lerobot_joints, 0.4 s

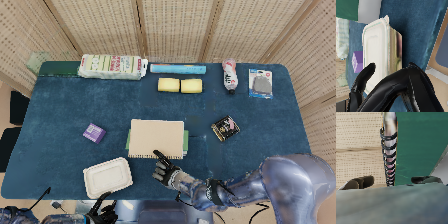R joints 100 -73 0 -118 19 26 110, 329 26 148, 84 53 -9, -10 0 -100, 61, tips -11 90 126, -20 140 144, -26 78 90, -36 77 70, -51 84 61. L joints -54 -64 21 -124 73 13 165, 168 197 62, 83 -6 -56, -56 -20 -81, 53, tips 24 84 124, 42 130 141, 37 73 85, 46 78 65, 62 74 56. Camera 230 -13 859, 36 0 -93, 3 -100 1
{"right_j1.pos": 99.6, "right_j2.pos": -73.2, "right_j3.pos": -0.2, "right_j4.pos": -118.0, "right_j5.pos": 19.0, "right_j6.pos": 25.6, "right_j7.pos": 109.8, "right_grip.pos": 63, "right_thumb_x.pos": -10.7, "right_thumb_y.pos": 89.7, "right_thumb_z.pos": 126.5, "right_index_x.pos": -20.3, "right_index_y.pos": 140.4, "right_index_z.pos": 143.9, "right_middle_x.pos": -25.7, "right_middle_y.pos": 78.0, "right_middle_z.pos": 89.6, "right_ring_x.pos": -36.0, "right_ring_y.pos": 77.0, "right_ring_z.pos": 69.8, "right_little_x.pos": -51.3, "right_little_y.pos": 83.5, "right_little_z.pos": 60.5, "left_j1.pos": -54.2, "left_j2.pos": -63.5, "left_j3.pos": 21.3, "left_j4.pos": -123.6, "left_j5.pos": 73.1, "left_j6.pos": 12.8, "left_j7.pos": 165.4, "left_grip.pos": 56, "left_thumb_x.pos": 23.7, "left_thumb_y.pos": 84.4, "left_thumb_z.pos": 123.7, "left_index_x.pos": 41.8, "left_index_y.pos": 129.6, "left_index_z.pos": 140.7, "left_middle_x.pos": 36.6, "left_middle_y.pos": 73.3, "left_middle_z.pos": 85.2, "left_ring_x.pos": 45.9, "left_ring_y.pos": 77.8, "left_ring_z.pos": 64.6, "left_little_x.pos": 62.1, "left_little_y.pos": 74.4, "left_little_z.pos": 55.7}

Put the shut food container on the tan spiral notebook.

{"right_j1.pos": 99.8, "right_j2.pos": -73.2, "right_j3.pos": 0.0, "right_j4.pos": -117.8, "right_j5.pos": 19.2, "right_j6.pos": 26.0, "right_j7.pos": 109.8, "right_grip.pos": 99, "right_thumb_x.pos": -12.0, "right_thumb_y.pos": 80.1, "right_thumb_z.pos": 134.4, "right_index_x.pos": -18.5, "right_index_y.pos": 154.0, "right_index_z.pos": 142.5, "right_middle_x.pos": -25.7, "right_middle_y.pos": 78.0, "right_middle_z.pos": 89.6, "right_ring_x.pos": -36.0, "right_ring_y.pos": 77.0, "right_ring_z.pos": 69.7, "right_little_x.pos": -51.3, "right_little_y.pos": 83.5, "right_little_z.pos": 60.5, "left_j1.pos": -54.2, "left_j2.pos": -63.5, "left_j3.pos": 21.3, "left_j4.pos": -123.6, "left_j5.pos": 73.1, "left_j6.pos": 12.8, "left_j7.pos": 165.4, "left_grip.pos": 52, "left_thumb_x.pos": 23.8, "left_thumb_y.pos": 84.2, "left_thumb_z.pos": 123.8, "left_index_x.pos": 41.8, "left_index_y.pos": 129.9, "left_index_z.pos": 140.7, "left_middle_x.pos": 36.6, "left_middle_y.pos": 73.3, "left_middle_z.pos": 85.2, "left_ring_x.pos": 45.9, "left_ring_y.pos": 77.8, "left_ring_z.pos": 64.6, "left_little_x.pos": 62.1, "left_little_y.pos": 74.4, "left_little_z.pos": 55.7}
